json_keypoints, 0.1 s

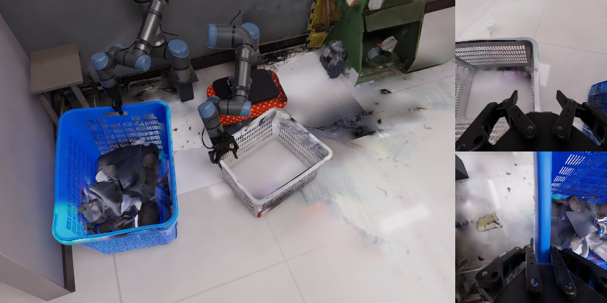R 319 -637 354, 17 3 -98, 96 -25 16, 26. L 799 -214 303, 50 16 -85, 25 -97 -3, 87. Camera 1612 -508 1650, -54 19 -82, 35 94 -1
{"right": {"points": [298.7, -640.9, 471.9, 297.4, -631.4, 350.1, 341.6, -642.7, 357.5]}, "left": {"points": [739.0, -232.9, 405.0, 812.6, -265.6, 301.2, 785.6, -162.2, 304.6]}}

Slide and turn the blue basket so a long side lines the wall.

{"right": {"points": [300.5, -649.0, 476.3, 312.8, -643.9, 356.7, 332.0, -648.5, 360.1]}, "left": {"points": [739.1, -233.0, 405.1, 812.6, -265.9, 301.3, 785.5, -162.1, 304.6]}}
